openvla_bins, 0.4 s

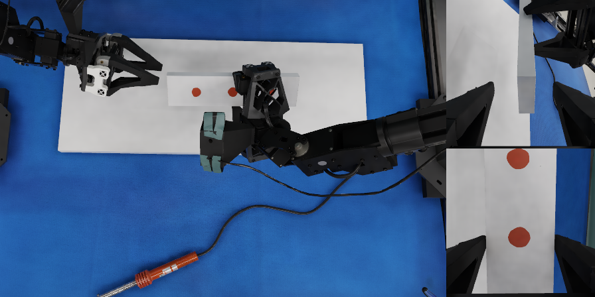R 20 -92 708, -43 -50 75, 2 -84 -54, 54. L -114 -128 700, 98 16 13, 2 56 -83, 47. Camera 786, 3 -20 -98

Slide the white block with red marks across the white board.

128 128 128 128 128 128 51 150 134 131 128 128 128 179
